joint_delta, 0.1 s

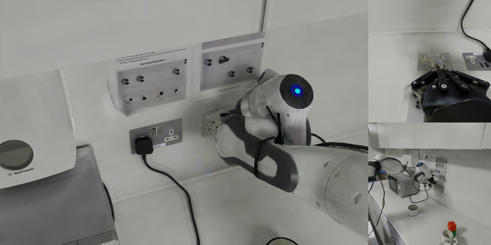R joints -4 20 0 -96 12 159 -15, 811 -63 257, 69 2 -72, -2 100 1, 0. Camera 39 342 965, 72 -25 -64, -33 -94 0

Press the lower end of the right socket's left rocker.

R492506508510510507485501
